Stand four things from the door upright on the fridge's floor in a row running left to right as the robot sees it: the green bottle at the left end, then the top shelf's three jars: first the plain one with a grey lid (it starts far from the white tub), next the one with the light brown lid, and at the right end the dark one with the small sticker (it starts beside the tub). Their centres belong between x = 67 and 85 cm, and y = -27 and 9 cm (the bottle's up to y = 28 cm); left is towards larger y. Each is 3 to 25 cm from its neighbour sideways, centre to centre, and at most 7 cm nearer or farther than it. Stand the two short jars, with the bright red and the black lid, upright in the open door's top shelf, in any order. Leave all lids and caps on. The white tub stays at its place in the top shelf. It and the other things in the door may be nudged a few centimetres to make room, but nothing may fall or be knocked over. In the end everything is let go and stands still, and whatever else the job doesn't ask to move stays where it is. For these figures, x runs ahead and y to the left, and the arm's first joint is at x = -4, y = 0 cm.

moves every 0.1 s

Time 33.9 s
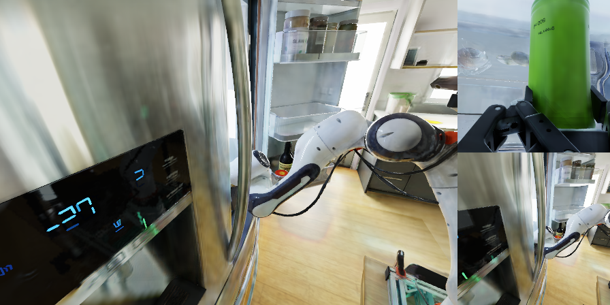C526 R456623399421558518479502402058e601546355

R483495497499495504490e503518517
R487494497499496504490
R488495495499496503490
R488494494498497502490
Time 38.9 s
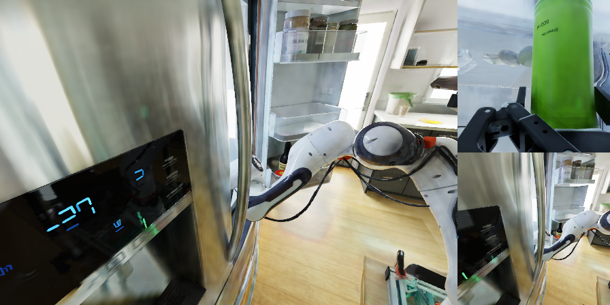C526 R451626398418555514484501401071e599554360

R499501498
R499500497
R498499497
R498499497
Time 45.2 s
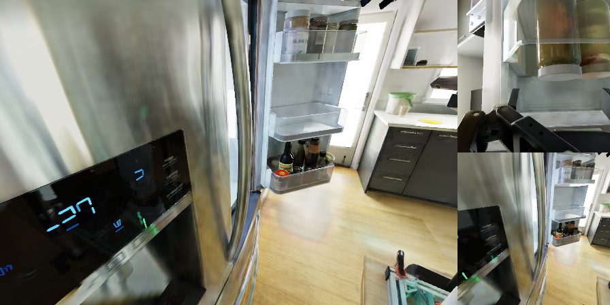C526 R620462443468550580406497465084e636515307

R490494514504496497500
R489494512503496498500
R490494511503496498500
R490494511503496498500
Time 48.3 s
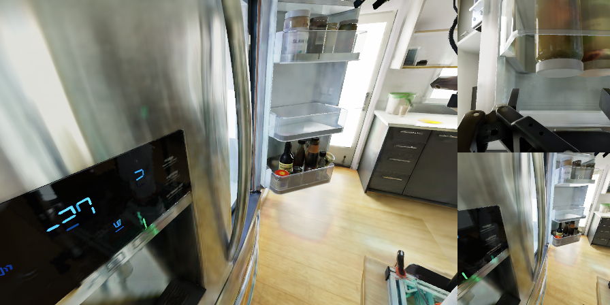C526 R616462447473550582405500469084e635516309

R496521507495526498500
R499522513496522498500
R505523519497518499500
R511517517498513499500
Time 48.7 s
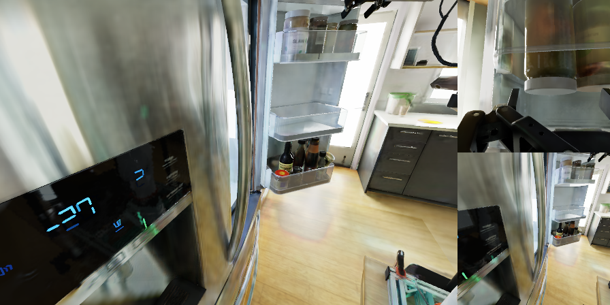C526 R611469449487554583401500485084e633515308

R515513518499510499500
R515509519500508499500
R517505517500507499500
R519503516500506499500
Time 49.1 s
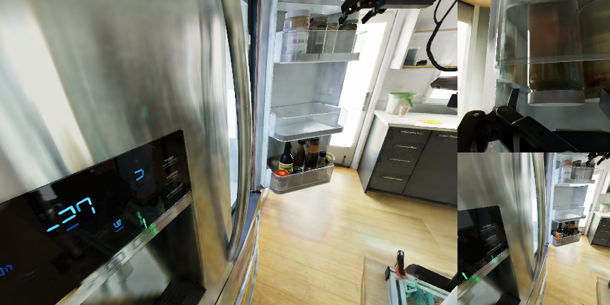C526 R612472452490555583401500488084e633515308

R520502515500506499500
R521501514501505499500
R518502516501505499500
R515503517501504499500
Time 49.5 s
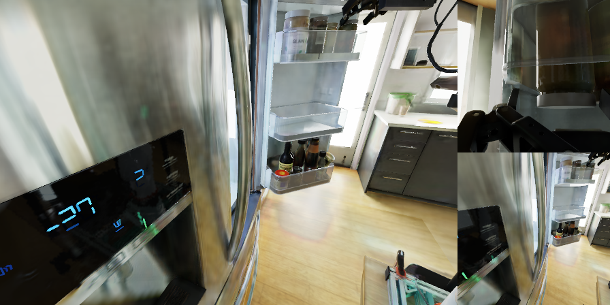C526 R614473453491555583401500489084e632515309

R512504518500504499500
R510505518500504499500
R510504519500504499500
R510504519501504499500
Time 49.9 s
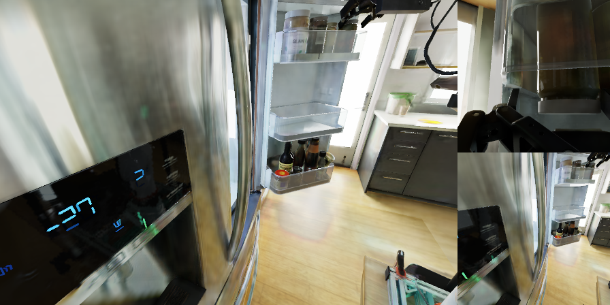C526 R614474455491555583401500490084e632516310

R511502517501504500500
R511501514500503500500
R511501512500503500500
R510500511500503500500
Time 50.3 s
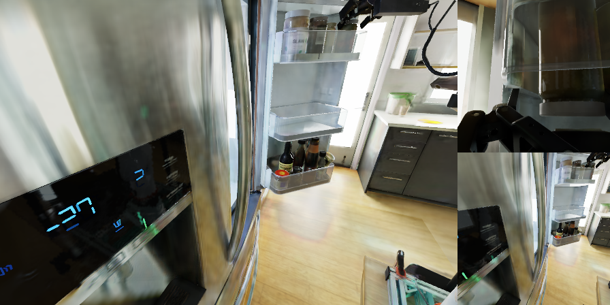C526 R614475456492555583401500490084e632516310

R510500511500503500500
R510500511500503500500
R509500510
R507499509
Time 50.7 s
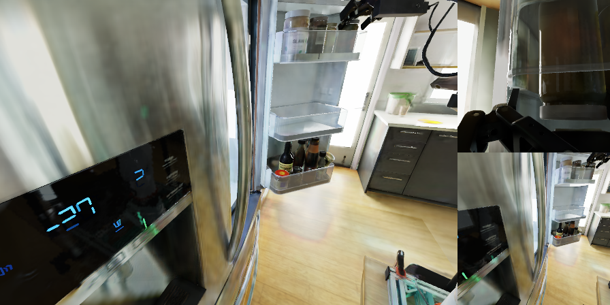C526 R616476458493555583400501491085e632516311

R504497506
R501496503
R500496499
R499497497
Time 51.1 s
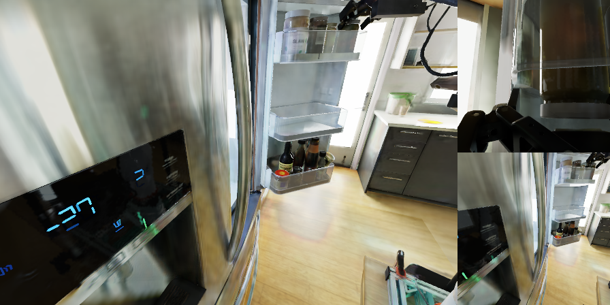C526 R617475460494554584400501493085e631516314

R499499496
R499501496
R499502497
R499503497
R499503497
R499502497
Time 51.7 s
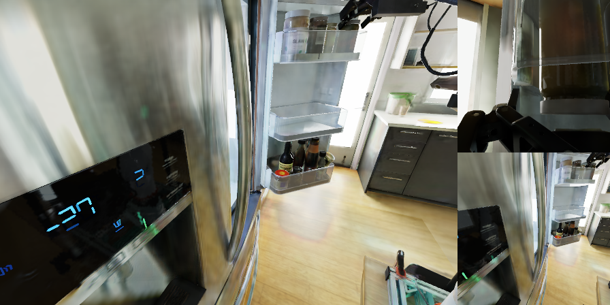C526 R617474460494554584400500493085e631516314

R499502497
R499501497
R499501497
R499500498
R499500498
R499500498
R499500498
R493500501500500500480
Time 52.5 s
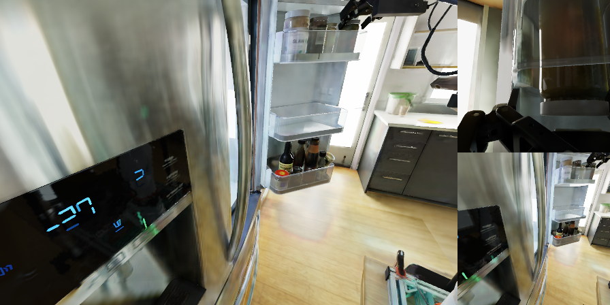C526 R617475460494555584400500493084e631516314

R487501504500500500480
R488501504500500500460
R492501505500500499460
R497501505500501499460
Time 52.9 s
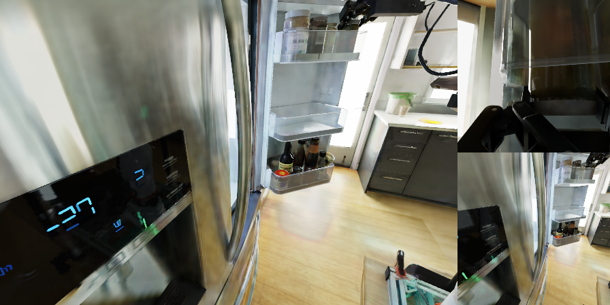C526 R614475459493555583400499492063e631516314

R498501505500501499460
R498501505500501499460
R498501505
R498501505
R498501505
R498501505
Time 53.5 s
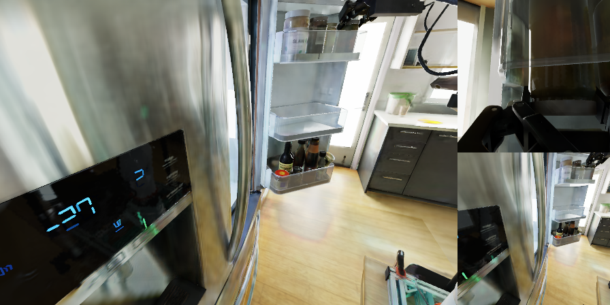C526 R614475459493555583400499492063e631516314

R500486500505501499490
R503471495510501500490
R506456490515501500490
R507443486520500500490
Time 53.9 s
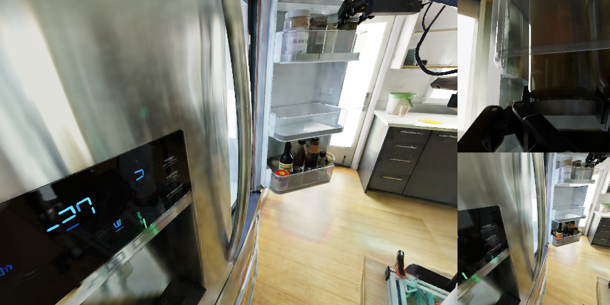C526 R613471460493550586400500493063e630516314

R507437479521500500490
R508437473520500501490
R509439471516500500490
R510441471511500500490
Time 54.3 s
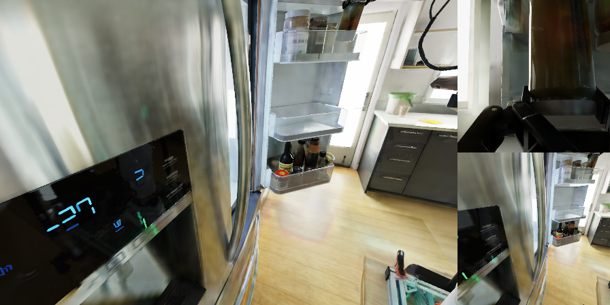C526 R614456456493537593400499492063e631516311

R514450464508500499490
R516460459506500499490
R516470459505500499490
R514480467504500498490
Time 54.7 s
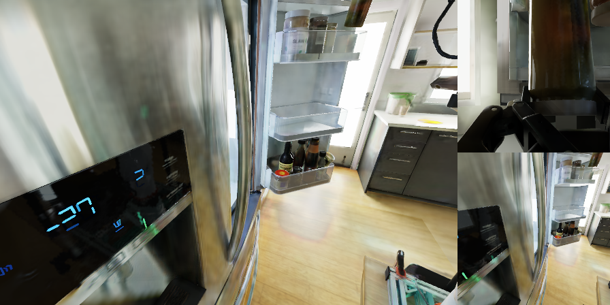C526 R616447448493533594400498493063e632515309

R513485468503500498490
R512489470503500498490
R512492471503500498490
R512493471503500498490
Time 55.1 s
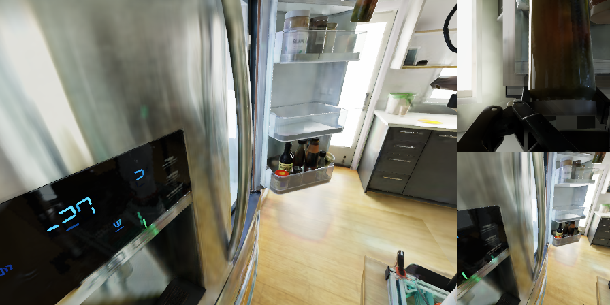C526 R618444443493533594400499493063e633515306

R511494472502499498490
R510494474
R510494475503500498490
R509493477503500498490
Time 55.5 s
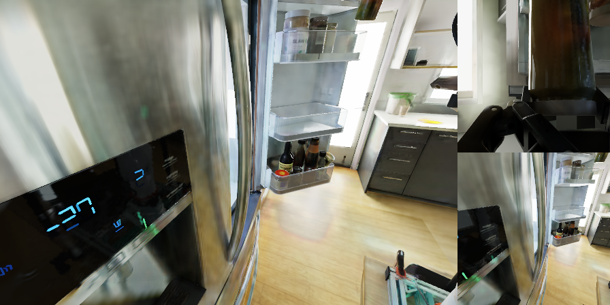C526 R619444439493534594400499493063e635515303

R509494477503500498490
R508494479503500498490
R508494482503500498490
R507495484503500498490
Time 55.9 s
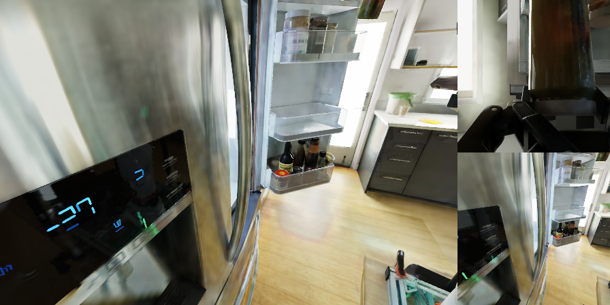C526 R620444437493534594400499493063e635515301

R507495486503500498490
R507495487503500498490
R507494487503500498490
R506495488503500498490
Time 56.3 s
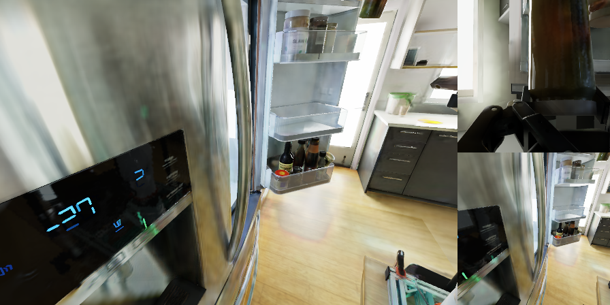C526 R621443435493533594400499493063e636515299

R505496491
R503499497
R502500502
R501501505
